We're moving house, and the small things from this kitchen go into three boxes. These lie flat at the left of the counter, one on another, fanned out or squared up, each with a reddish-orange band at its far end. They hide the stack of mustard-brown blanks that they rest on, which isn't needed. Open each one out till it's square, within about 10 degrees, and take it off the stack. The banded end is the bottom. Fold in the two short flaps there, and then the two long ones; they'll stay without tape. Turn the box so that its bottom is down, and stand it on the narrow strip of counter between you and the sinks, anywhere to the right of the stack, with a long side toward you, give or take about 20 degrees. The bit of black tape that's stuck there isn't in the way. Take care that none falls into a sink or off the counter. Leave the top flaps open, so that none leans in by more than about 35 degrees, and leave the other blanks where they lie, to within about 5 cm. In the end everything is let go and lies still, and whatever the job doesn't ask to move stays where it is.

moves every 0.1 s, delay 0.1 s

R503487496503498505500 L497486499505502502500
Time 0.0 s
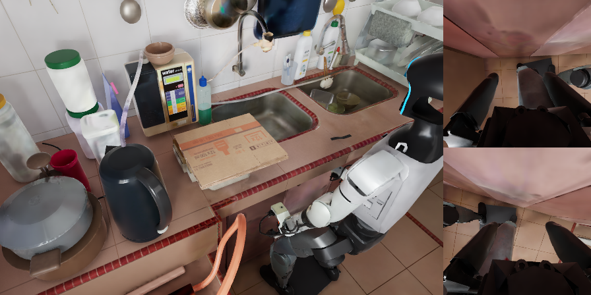C543 R627746441481591538576489564077e643661404 L555747392485592537591499540077e575663357

R506474491506497510500 L494473498510504504500
R502445492513494520500 L486445500520507508500
R496427496517491528500 L481430498524510511500
R496416495518489531494 L476414507531509512500
R494413496516489531494 L473407517533507511500
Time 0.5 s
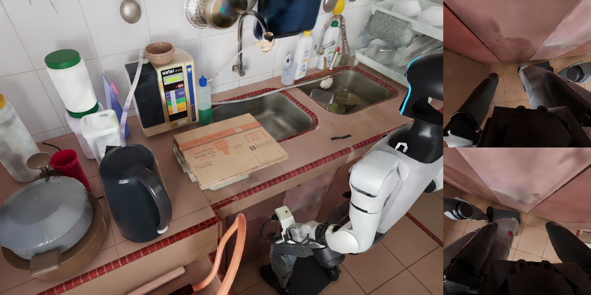C543 R633728431457578545571499571074e660658383 L552730385483581556595498531077e584662336

R491412498511490529485 L473409511530501506500
R488411500509489528488 L472411503527497503500
R484413501505489525479 L471413500523495500500
R483415501503489523485 L470414497521494499500
R474423505500490519478 L467417498517494498500
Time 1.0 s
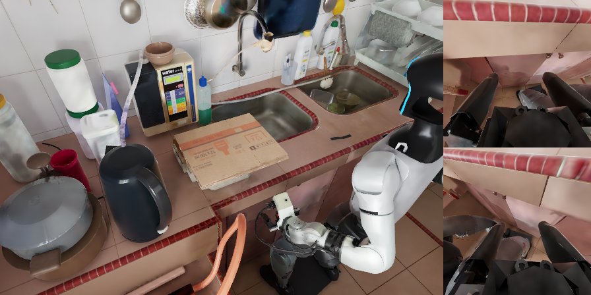C543 R628693428424551540555517582046e672648375 L542696385479557579594489533077e585656323

R467431508498490515485 L465420498513494497500
R455443514496491508476 L460425500508495497500
R448452518494492503484 L458428503505496497500
R440463517493493497483 L454438505502496497500
R438472513493495493491 L451446506500496496500
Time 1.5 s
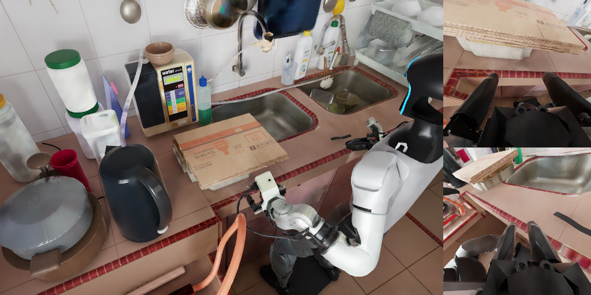C543 R606668437413541528540526588012e670649390 L524667385476550583591481538077e570652323

R436483506495496488488 L447459510499495496500
R436491499497497485494 L444468513499494495500
R434498495501498482500e405507545 L441479518499494496500
R434503495504500479500e410491530 L439486522499494496500
R433504496507501479500 L437490523499493498500
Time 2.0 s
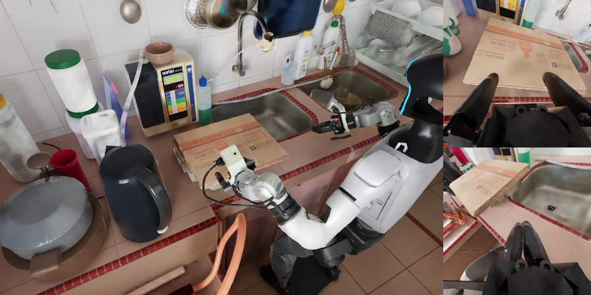C543 R574659441421554528543517589000e639656416 L501654394475554581587475543077e547641336

R430501496507501480500 L436491522498493498500
R446501500506502484500 L449494516498495499500
R460501503505503488500e469471512 L460498508497496500500
R481502504503503494500e489483510 L478501500498497501500
R490499501 L489498498
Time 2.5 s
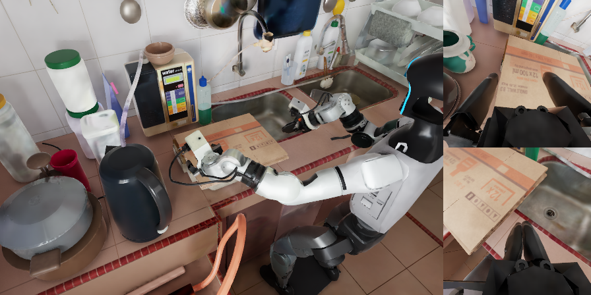C543 R552660440434567534546500589000e616647422 L481653402472557577582473550077e537628352

R496497499 L496493499501500503500
R497493500 L497487503503501504500
R497493501 L497486504503501504500
R498493501 L497485504504501504500
R498494501 L498486504503501503500
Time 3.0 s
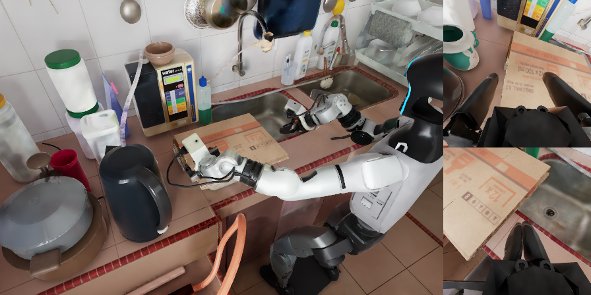C543 R551660439435568534546500589000e616645423 L481655401471558576582474551077e537627354

R499495501 L498489503503501502500
R499496501 L499494501
R499497501 L499498500
hold
hold
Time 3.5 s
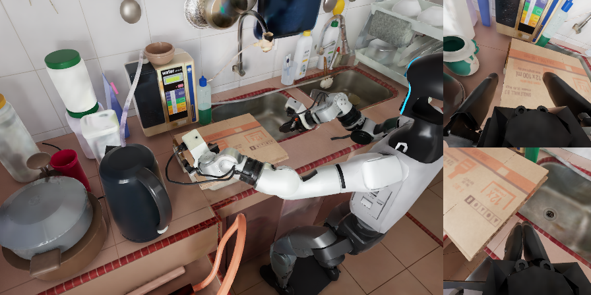C543 R551659440434566535546500589000e616645423 L481652402471555578583474549077e537626354

hold
hold
R499504499 L500503500
R497507499500499499500 L500506501
R494514498500498499500 L500512503500499501500
R492521498 L501520505
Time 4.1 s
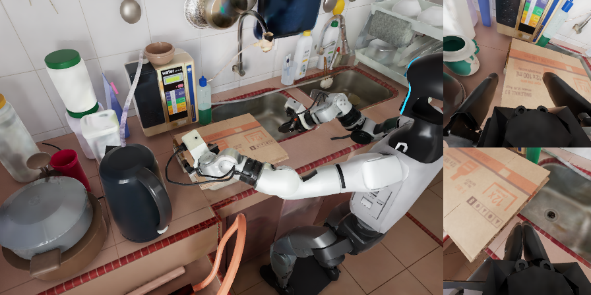C543 R550660439433566533545501589000e616645423 L480652402471555578583474549077e537627354

R490523497500498499500 L501522506499499500500
R489525496500497499500e503500502 L501519508
R491518497 L501515504
R492510496 L502508503
R494502497 L507503503
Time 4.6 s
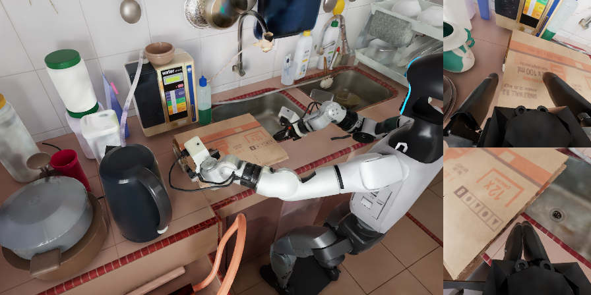C543 R546668438433567531543501590000e617645424 L481660404470556577582475551077e538631355

R496500497 L513501507
R498500499 L516498511
R497500499 L516496512
R497500498 L514496511
R497499496 L514497511503502499500
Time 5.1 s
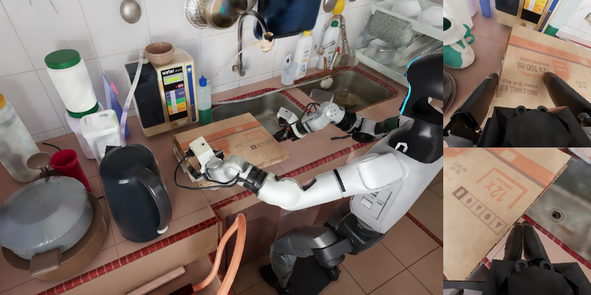C543 R546669439434568533544499590000e616644424 L484661404466558574581479554077e539635352

R497499495 L512499510503502498500
R497499495 L512501509503503497500
R497499494 L511502509503504496500
R497499495 L511503509503504496500
R497499495 L511503509503504496500
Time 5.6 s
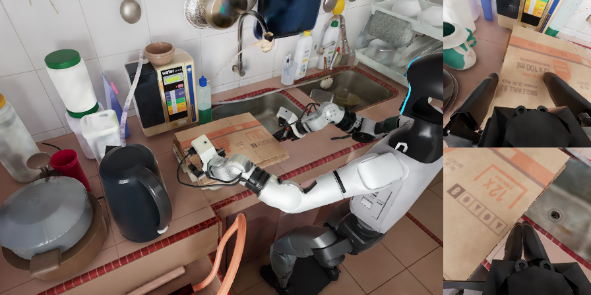C543 R546668439434567533544499590000e616644424 L484660404464557574581480555078e540636351

R497499495 L511503509503504496500
R497499495 L511503509503504496500
R497499495 L511503509503504496500
R497499495 L513500510504505496500
R497499495 L515496511504506495500
R498499495 L520489514506508495500
R498499495 L523485516506509494500
R498497494500496503500 L526477518507510495500
R498496493501493506500 L527476517507511495500
R496493491502487511500 L529471517507511496500
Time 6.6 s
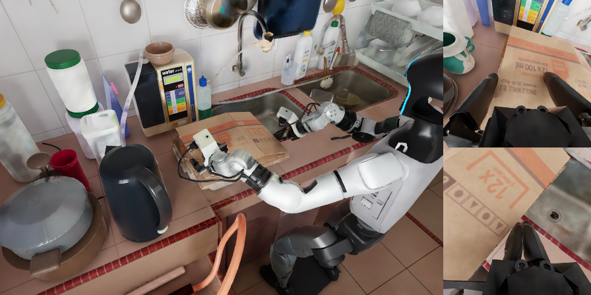C543 R546668440433566533542498590000e618644425 L487652406466554577583479551078e539634350

R494490490502484515500 L529470516507511497500
R489486487503479520500 L531470515506511497500
R484483486504476524500 L532472514506510498500
R477484484503479521500 L534478513505510499500
R473486485502485517500 L535483512505510501500
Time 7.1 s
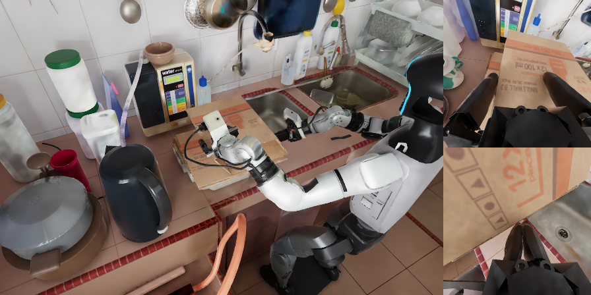C543 R542665434412546510513503599000e625645428 L497638411477547585589475538078e539633350

R483493496502495508500 L522490507503506501500
R493495504502500504500 L512495503502503500500
R510483509502502501500 L503485493508498510500
R521468512502502501500 L501472486514496522500
R527459512504500504500 L509466480515500532490
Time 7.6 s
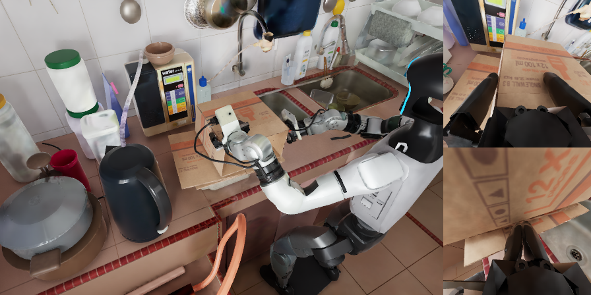C543 R539661431408539504505502600000e625645428 L502635412476541588592480534078e540635348

R526459510505499506500 L516466477512504536490
R525462509506498508500 L525473474507510538483
R525464509507497508500 L528477473505512539488
R526465510507497509500 L530480473503513540483
R527465511508497509500 L530482474502513540489
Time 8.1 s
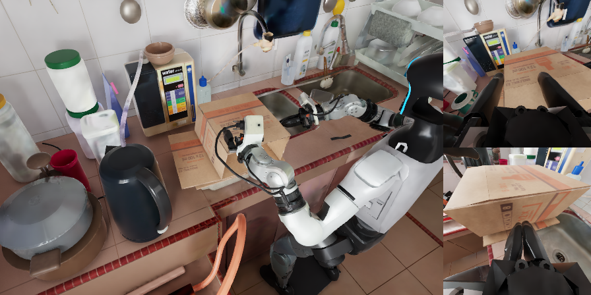C543 R550643432404529500497493600000e637640434 L513626400475515595594528520054e550644332

R532464513507497510500 L528488478500511541489
R536463515507497510500 L526495482499509541494
R544464517507498509500 L522504489497505540500
R550463518507498509500 L520511494496503540500
R557462520507498509500 L518518500495500540500
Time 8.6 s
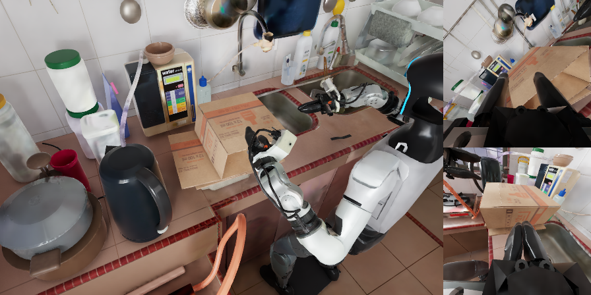C543 R565632435402520493490484598000e651636434 L523623394481504598569572510043e560649326

R560460521507498510500 L518524504494499539500
R561458522508498510500 L516526506494498538504
R561457522509498510500 L516528507493498538500
R549463520508500509500e522494482 L513524505494499529500
R537470517507501507500e512498489 L510520503495499521500
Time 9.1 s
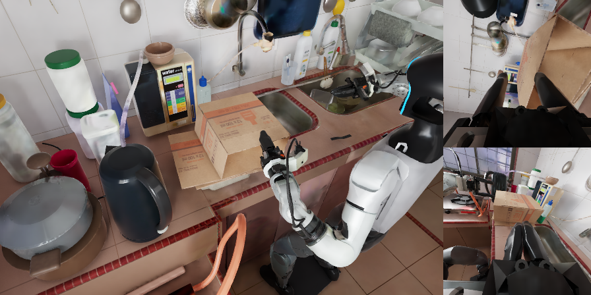C543 R592618441401509486484476596000e671629426 L531632397479498598512599505046e568656327

R520481512505502504500 L505513501497499510500
R511492512503504501500 L502509499498499504500
R505497509501504500500 L501506498
R504499509500504499500 L501504498
R503500509500505499500 L500504498
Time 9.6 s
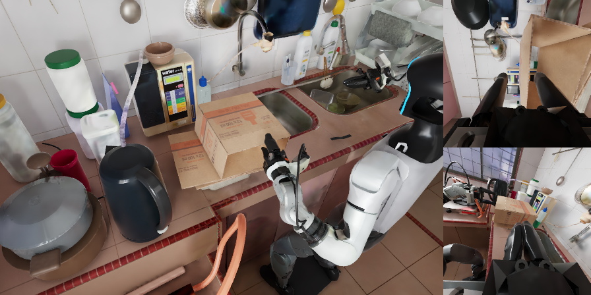C543 R596613442401505484483471594000e673630424 L533635397479498598501600502046e570657328

R503500509500505499500 L500504498
R502500507500504499500 L500503498
R502500505 L500502499
R501500503
hold
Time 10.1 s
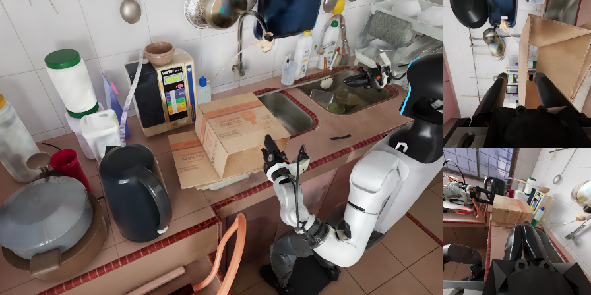C543 R597613444401506488487471595000e673629423 L533636397478499598502600502046e571657328

hold
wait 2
L497501505500497500500
L494502511499494500500
L487504523498488502500
L483506531496485503500
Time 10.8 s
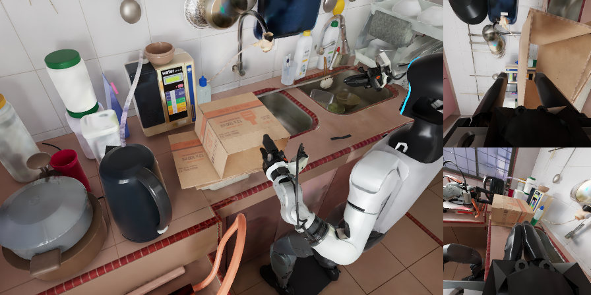C543 R597613444401506489487472595000e673629423 L531636400472499596503600502046e571659332

L482505533496487503486
L484503531496492503486
L486500529497496502478
L487501529498498500485
L492501519498499500480
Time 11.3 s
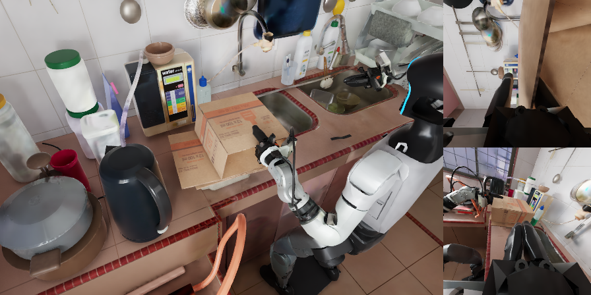C543 R597613444401506489487472595000e673629423 L524636414461500592501600500021e568662344

L496502509498500500487
L499500503499500501494
L500498502
L501497502
L501497502
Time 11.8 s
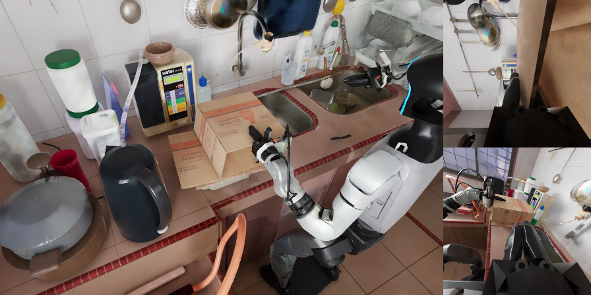C543 R597613444401506489487472595000e673629423 L523638416461501592501600499007e566662346

L501498502500500501494
L501498501500500501494
hold
hold
hold
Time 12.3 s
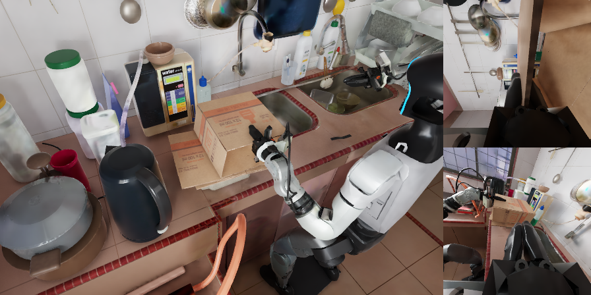C543 R597613444401506488487472595000e673629423 L523637416461501592500600499003e566662347

hold
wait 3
L501486499501502501498
L502471497503503501498
L514454499505511501498
L526444501506517501498
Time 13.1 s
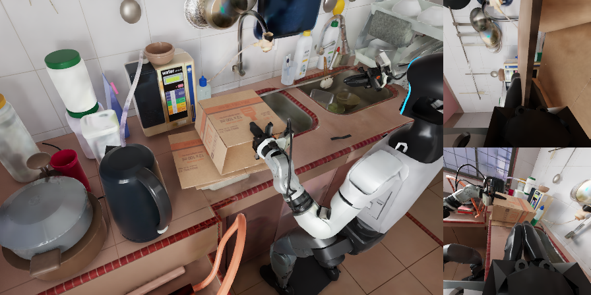C543 R597613444401506488487472595000e673629423 L524630416465500594499600500003e561659348

R500499496499498501500 L534448501505524500498
R499498492499497501500 L536456500504528499498
R499496485498495502500 L533469496504533498498
R499494480497494503500 L529476494504536498498
R499493478496493504500 L526480491504538497498
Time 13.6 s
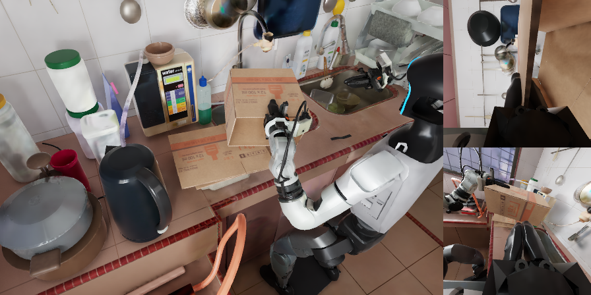C543 R596613441401505485484473595000e673629423 L538613416502496600498600504003e551652349

R499493478496492504500 L525479490505538497498
R499494482497494504500 L519484491505530497498
R499496487498496503500 L513488492504522496498
R500497493498498502500 L505493494503511497498
R500499497 L501494496502504498498
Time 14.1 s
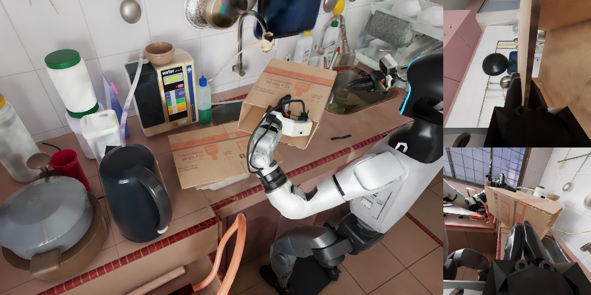C543 R596610433403500476476475594000e674630422 L547608413546492588504600507003e544644352

L498495497
L497494498
L497494498
L497495498
L497495498
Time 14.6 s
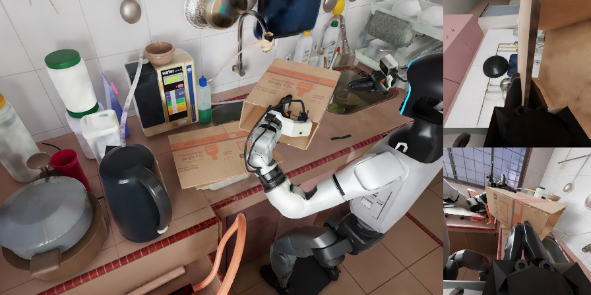C543 R596610433403500476476476594000e674630422 L547608413547492588504600507003e543643352

L498496499
L498497499
hold
hold
hold
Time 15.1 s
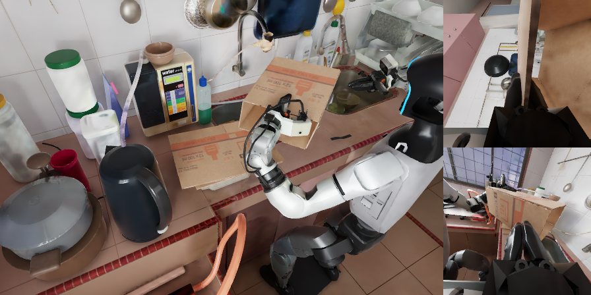C543 R596610433403499476477476594000e673630423 L546607412546490588505600508003e543643352

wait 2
R492501503 L510500499500509501498
R484503505501500499500 L520500499501517501498
R472505506 L517502499500515501498
R466507505 L509504500499508500498
R467509499496497501500 L504503500
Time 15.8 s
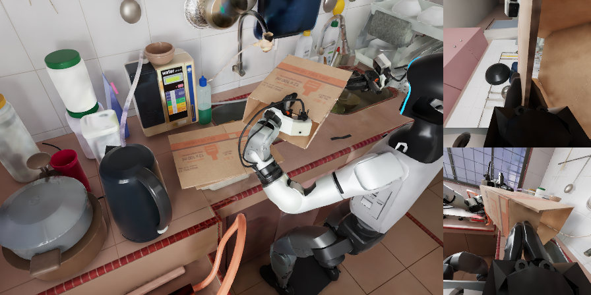C543 R588610434403499475476475594000e669631427 L551606412558489581505599509003e542642354

R472511493491492504500 L502502501
R483508493493494504500 L501502501
R492504496498497502500 L501502501
R506500512
R515498528 L502500500
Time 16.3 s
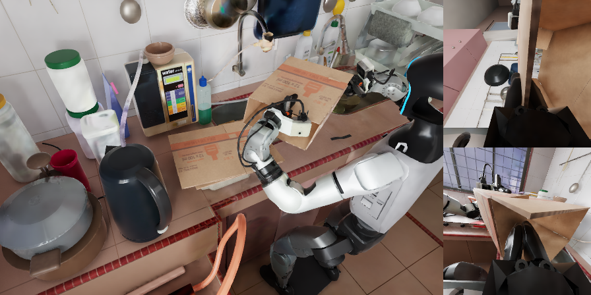C543 R582613433405493469471483594000e663634430 L551607412559491580505600508003e542641354

R528496535498502501500 L514497495499507501498
R537494532496505502500 L525495490498514502498
R543492525494505503500 L534495487496519503498
R543489523494504505500 L535496486496520503498
R514487535497502504500 L523499491497513502498e495491495
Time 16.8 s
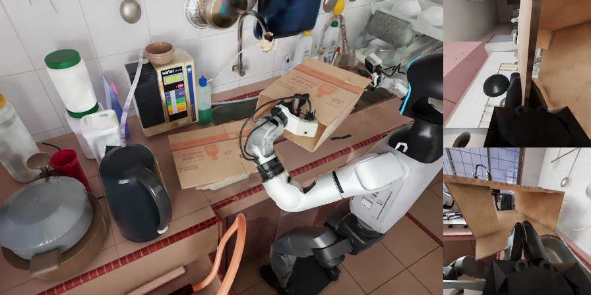C543 R596615447404490476476493597000e664632429 L561604408573494568504600505003e541640354

R484487547500501503500 L510500495498506500498e496492493
R463494556
R460508560499501496500
R458510543498499496500 L498502501
R456510526497496496500 L497502501
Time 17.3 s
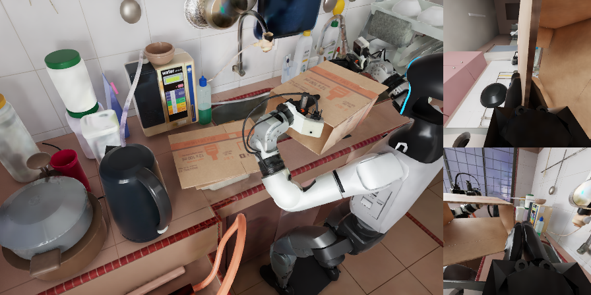C543 R586608466405484474476491597000e650628438 L564604407577495563503600504003e540637353

R457509493498496496500 L497501501
R458505471500499497500 L498501500
R492499452503498498500
R518487443504496501500
R526486446504497502500
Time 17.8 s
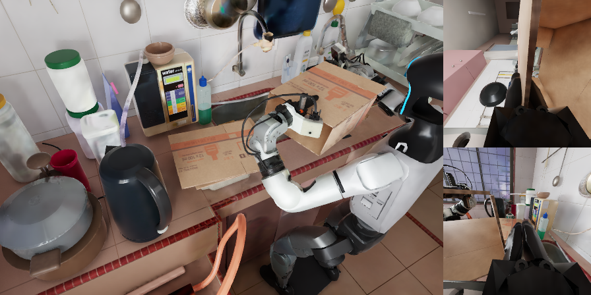C543 R575615460404489475475498597000e643630438 L563605407577495564504600503003e540637353

R515485447504496504500 Le498495497
R500490457504497504500 Le498495496
R494495465504498503500
R493495478503498503500
R496495487502498502500
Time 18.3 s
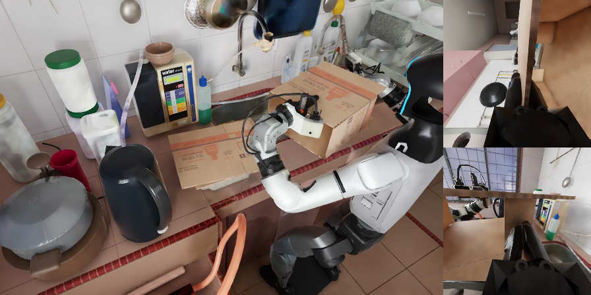C543 R577614444404487474474495596000e657635433 L563605407577495564503600503003e540637352

R523495504503500501500
R549495515504502500500
R553492520505504501500
R543486517505503503500
R523487507504501504500
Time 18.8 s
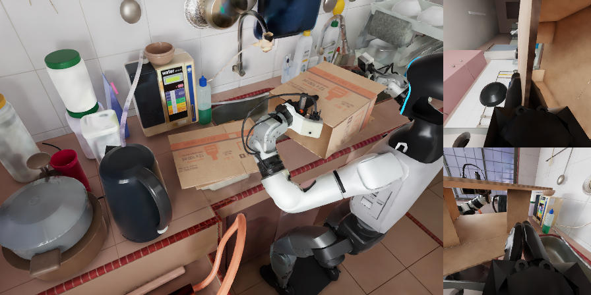C543 R592615450403489477477495597000e664634429 L563605407577495564504600503003e540637352

R511490503503500503500
R502492499503499502500
R501494499
R500495499
R500495498
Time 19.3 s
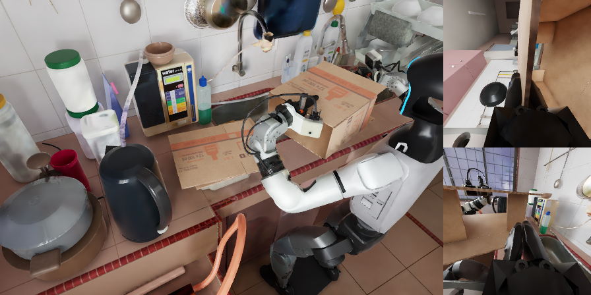C543 R595614451403488477477494597000e666633429 L563605407577495564504600503003e540636352

R500496499
R501497499
R500498499
hold
hold
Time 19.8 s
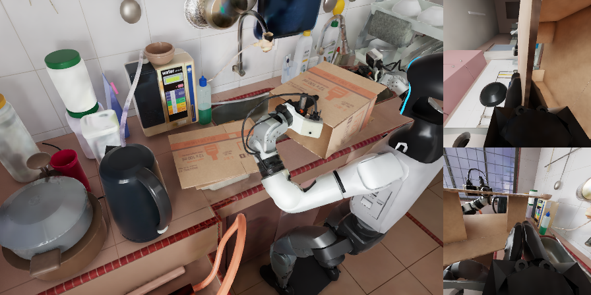C543 R595613451404488476477492597000e665632429 L563605407577495564504600503003e540636352

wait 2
R499494502501499498500 L498501501500499501498
R498488504502497497500 L496503502499497501498
R495476509503495492500 L491507503498493502498
R494470513503493489500 L487510505497490503498
R481474486501496490500 L490506504498492503498
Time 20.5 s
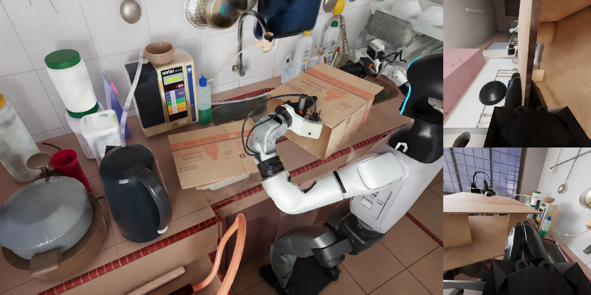C543 R593601451405495468469484594000e663628433 L561607408573497568502600502003e540637351

R468486458497499493500 L495502503499496502498
R474519457496499495500 L498501501
R488540476 L498501501
R493549492
R489541490
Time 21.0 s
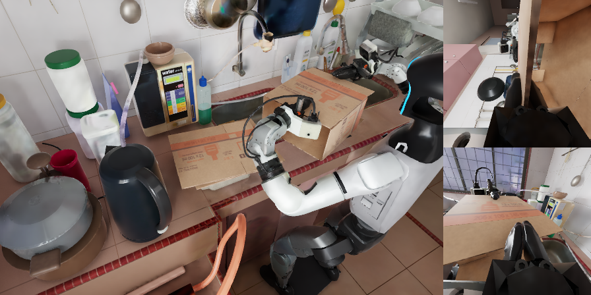C543 R585610440405501467467491594000e661627434 L560607408571499570500600501003e540637350

R485527486
R483521484
R488511489
R494507494
R510505507 L502499499
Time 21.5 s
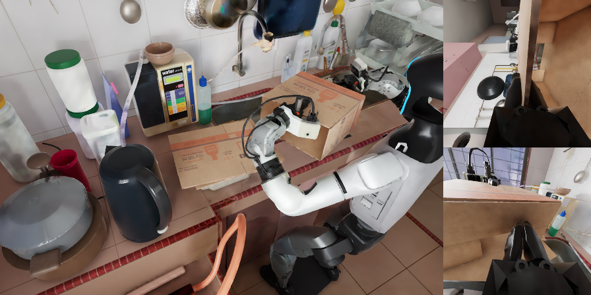C543 R580617437405500470470487595000e661633432 L559608408570500571500600500003e540637350

R523504519 L503498499
R532502531 L503499500
R534499538 L502500500
R541504539508501491500 L500480502508501492498
R548511542515501481500 L498460503516500485498
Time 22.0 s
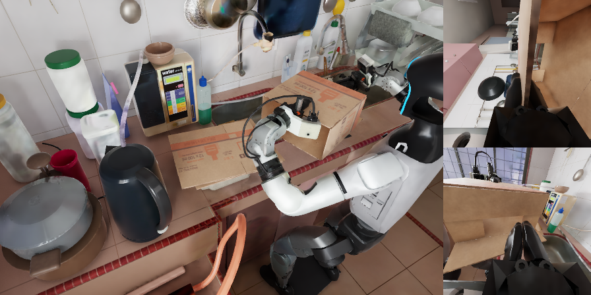C543 R592618447406503466466487593000e663631431 L560606408571497570502600503003e540637350

R514519509513501483500 L497466502513500487498
R476528475505501491500 L496484502505498494498
R466502463500499497500 L498498501
R478468475 L498499501
R485456485
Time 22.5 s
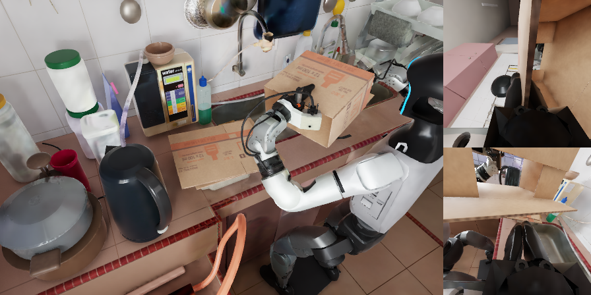C543 R590618443408521468464479591000e664626432 L559597409570479569515598515003e540638353

R484464483496500499500
R482482483496500498500
R483493484496501498500
R489502491497501498500
R494503495497501499500
